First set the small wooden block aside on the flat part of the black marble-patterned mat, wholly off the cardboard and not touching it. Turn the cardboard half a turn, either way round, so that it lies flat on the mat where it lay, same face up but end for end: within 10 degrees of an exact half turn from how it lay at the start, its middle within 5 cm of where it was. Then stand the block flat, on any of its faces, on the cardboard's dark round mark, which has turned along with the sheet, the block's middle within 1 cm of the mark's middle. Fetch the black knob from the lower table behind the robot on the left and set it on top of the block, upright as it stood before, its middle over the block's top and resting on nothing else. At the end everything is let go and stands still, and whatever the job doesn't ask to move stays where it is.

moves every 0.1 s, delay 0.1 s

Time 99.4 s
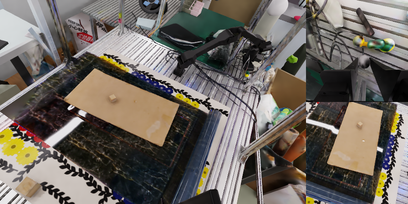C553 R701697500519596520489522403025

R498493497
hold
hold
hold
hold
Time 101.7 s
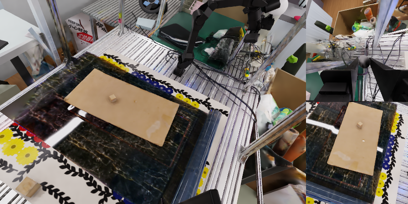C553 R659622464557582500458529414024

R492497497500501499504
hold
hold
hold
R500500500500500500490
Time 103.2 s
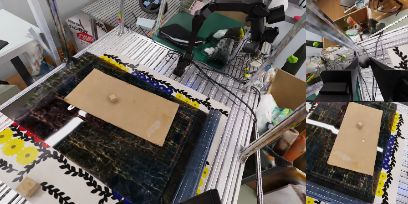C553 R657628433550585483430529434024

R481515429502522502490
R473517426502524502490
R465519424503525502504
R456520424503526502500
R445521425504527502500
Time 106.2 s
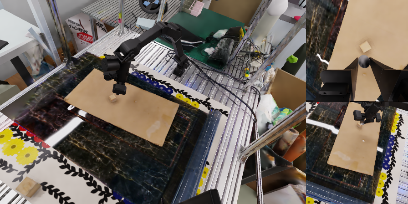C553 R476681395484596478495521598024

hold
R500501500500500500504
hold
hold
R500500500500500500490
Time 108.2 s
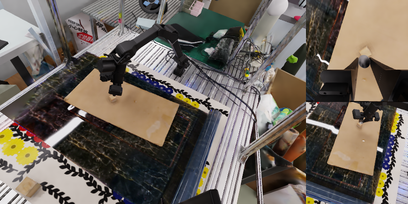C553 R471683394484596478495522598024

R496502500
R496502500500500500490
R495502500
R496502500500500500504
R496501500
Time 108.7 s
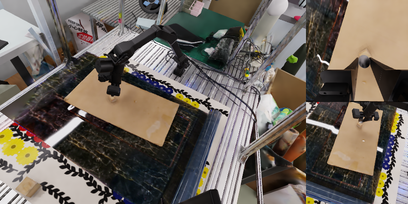C553 R469684395484596478496522598024

R496502500
R497501499
R499502500501499500490
R499503500
R500504500500500500504
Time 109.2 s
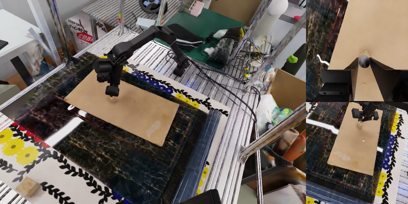C553 R468685394484596478495521598024

R500504500
R501505500
R500503500500500500490
R500503500
R500504500500500500504
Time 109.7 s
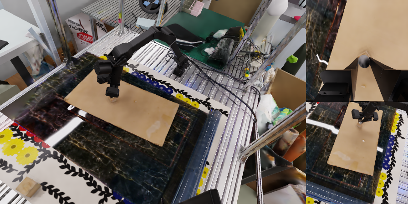C553 R468687394484596478495521598024

R500504500
R500504501
R501505501
R500500500500500500490
R500500500
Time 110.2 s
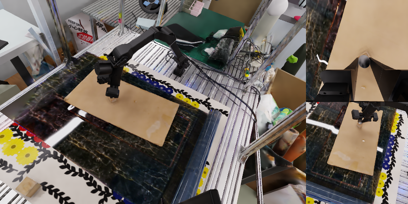C553 R468688394483596477495522597024

R500501500500500500504
hold
R501501500500500500531
R501501500500500500531
R501502500500500500520
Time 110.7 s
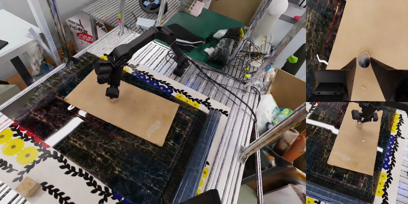C553 R468688394484596478495522597055

hold
hold
hold
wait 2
R504477505
R509454510
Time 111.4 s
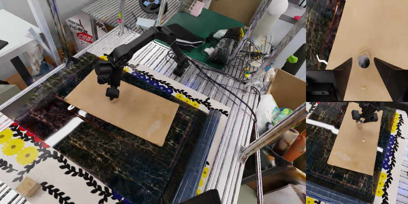C553 R468687395483596477495522597055

R508441511
R507442510
R504466505
R502489501
R500503499
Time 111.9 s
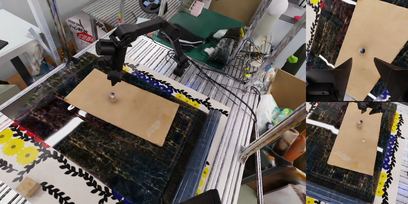C553 R471665398483596477496522597055

hold
hold
hold
hold
hold
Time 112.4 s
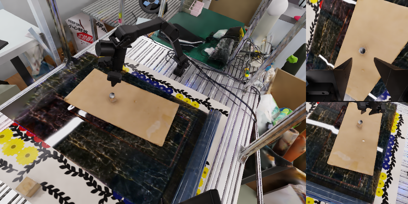C553 R471665398483596477496522597055

hold
hold
hold
hold
hold
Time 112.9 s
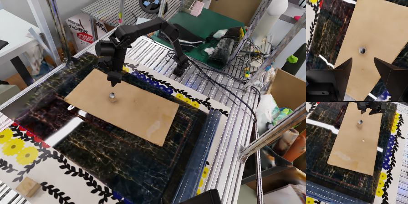C553 R471665398483596478496522597055

hold
hold
hold
hold
hold
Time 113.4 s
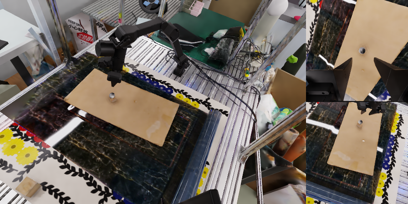C553 R471665398483596478496522597055

done
